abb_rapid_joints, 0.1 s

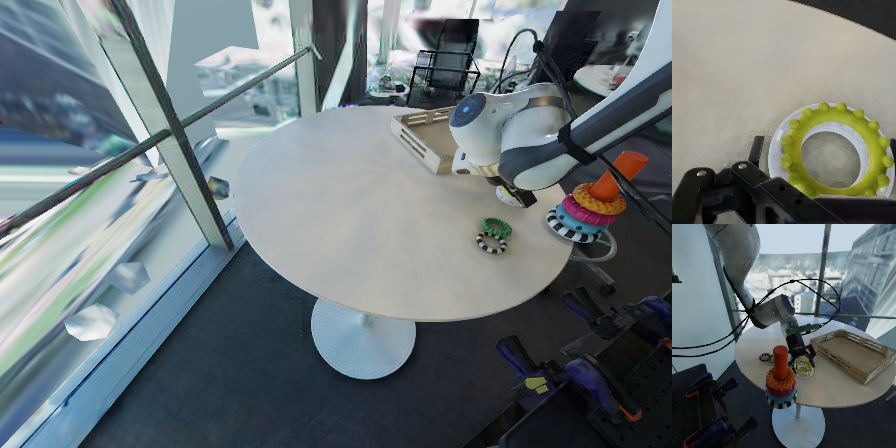R joints 1 35 -2 -113 -52 122 -36, 536 -156 9, -18 -68 -71, -97 25 0, 88. Camera 282 521 461, 61 -33 -72, -48 -88 1
MoveAbsJ [0.8,34.7,-1.7,-113.4,-51.7,121.6,-36.4], vmax, fine, tool0;
g_MoveTo 87.8;

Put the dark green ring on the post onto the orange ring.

MoveAbsJ [0.7,34.4,-1.7,-113.8,-51.4,121.5,-36.5], vmax, fine, tool0;
